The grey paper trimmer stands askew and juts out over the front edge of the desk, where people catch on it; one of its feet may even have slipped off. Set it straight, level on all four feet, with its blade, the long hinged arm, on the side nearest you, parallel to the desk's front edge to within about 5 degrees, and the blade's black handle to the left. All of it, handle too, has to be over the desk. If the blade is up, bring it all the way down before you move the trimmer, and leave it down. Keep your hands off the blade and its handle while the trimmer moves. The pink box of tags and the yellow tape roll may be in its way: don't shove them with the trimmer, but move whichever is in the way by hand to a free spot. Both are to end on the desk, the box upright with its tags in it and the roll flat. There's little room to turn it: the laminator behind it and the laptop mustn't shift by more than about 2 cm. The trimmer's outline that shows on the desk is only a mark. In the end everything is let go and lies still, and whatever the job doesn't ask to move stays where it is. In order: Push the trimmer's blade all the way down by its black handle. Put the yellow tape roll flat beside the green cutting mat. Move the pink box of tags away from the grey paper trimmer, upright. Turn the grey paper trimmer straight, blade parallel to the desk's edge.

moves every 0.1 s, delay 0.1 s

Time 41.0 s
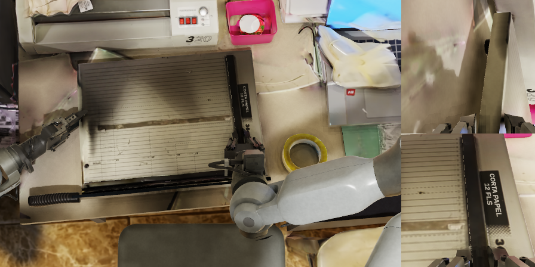C575 R522811336495571571600501506018e598705294 L426813348570529565524404517030e377745226

R491501497500497499490 L496508502500499496490
R492501497500497498490 L495509503499498496490e500498512
R493501497 L496504503499498497515e495492511
R493501497e500506498 L496502502499499500515
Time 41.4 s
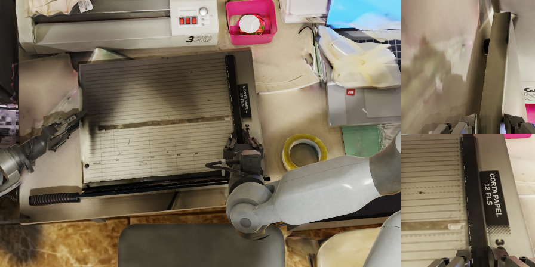C575 R522811336496571571600499506018e597706295 L426815348572525565519403516029e377744230

R493501497e501506498 L497502502499499500513
R493501497 L496507501
R493501497 L495509500
R493501497 L495509500498498501500
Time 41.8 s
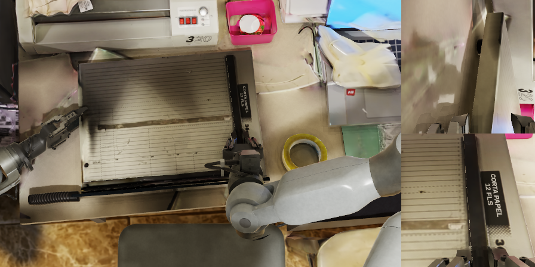C575 R521811336497571571600499506018e597707295 L426813349573524565518403515044e376743231

R493501497 L495509500498498501500
R493501497 L496509500498498501500
R493501497 L496509500
R493501497 L495509499
R497501499500498501518 L488510492
R500501501500498501518 L481512486
R501492498500498500515 L471510478497498501500
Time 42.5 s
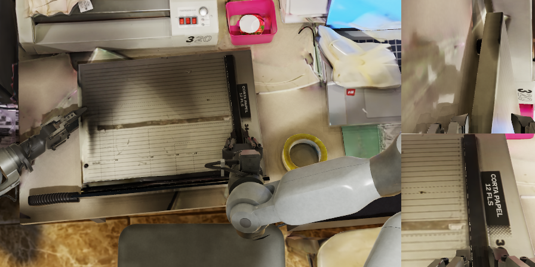C575 R520811337495570571600500507024e598706294 L425813348573523565518403514045e375742230

R506484494 L463508474497498502500e485479492
R504472490 L460495474497498503500e478467489
R504466488 L464485475497498503500
R503470489 L473491478497498503500
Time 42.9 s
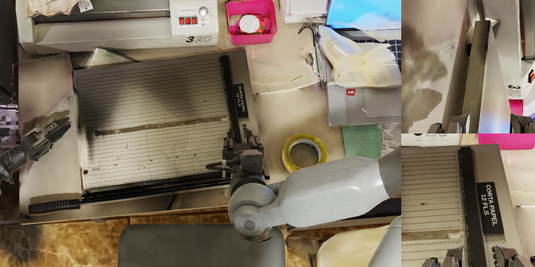C575 R521802334494570571600500508034e600702293 L415806340573521565516402513044e369733227

R503477491 L479501482496498503500
R504490494 L485509490496498503500
R504498497e499492501 L486514494497498504500e497493502
R505503498e498494502 L489517496497498503500e499496503
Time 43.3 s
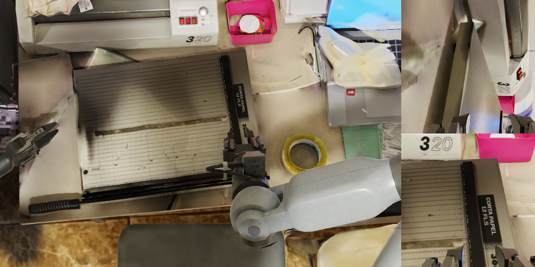C575 R520794332494570571600501508034e602698293 L412800335573521565516402513043e365725223

R503503498 L488518496496498504500
R502504497 L487518497496498504500
R503504497 L487518496496498504500
R503503497 L491512497497499502500
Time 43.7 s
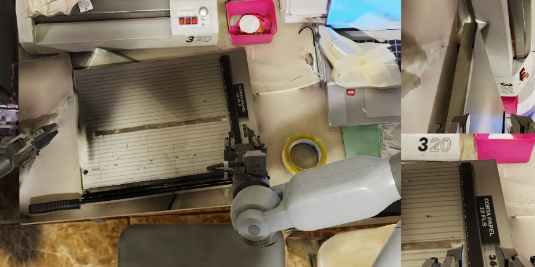C575 R521794332494570571600500508034e602696293 L411801335573522565517402514043e364724224

R502502498 L495508498
L497505499
L500502500
hold
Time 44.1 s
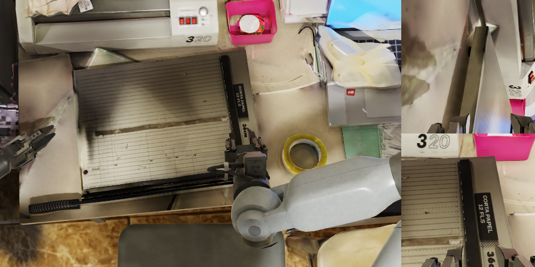C575 R521795332494570571600500508034e602696293 L409804334572525565518403517043e364724224

hold
hold
hold
hold
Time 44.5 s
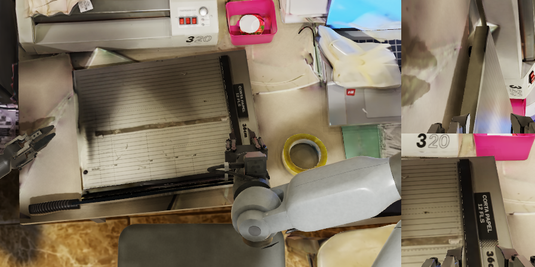C575 R521795332494570571600499508034e602696293 L409804334572525565518403517043e365724224

hold
hold
hold
hold
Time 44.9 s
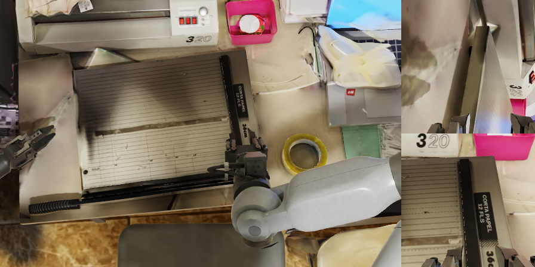C575 R521795332494570571600499508034e602696293 L409804334572525565518403517043e365724224

hold
hold
hold
hold
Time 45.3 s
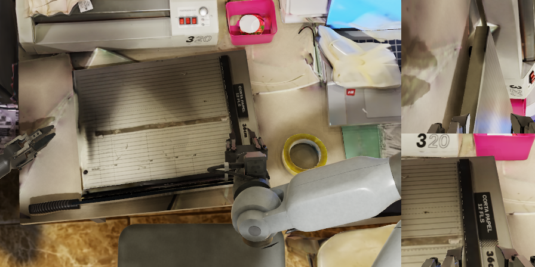C575 R521795332494570571600499508034e602696293 L409804334572525565518403517043e365724224

done
